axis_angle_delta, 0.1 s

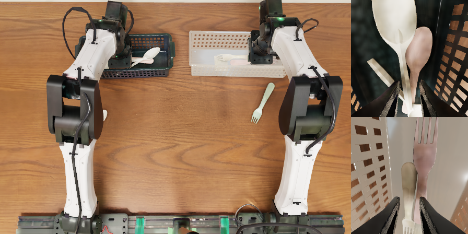R 530 -237 39, 27 2 -96, -96 2 -27, 27. L 518 185 35, 26 -2 -96, 96 5 26, 27. Camera 25 31 888, 32 -1 -95, 0 -100 1

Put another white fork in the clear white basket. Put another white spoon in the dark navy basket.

right position: 0.4 0.7 0.9; rotation: 0.98 -0.21 0.00 1.1; gripper: 2.7
left position: 0.3 -0.7 1.2; rotation: -0.90 -0.39 0.19 1.2; gripper: 2.7
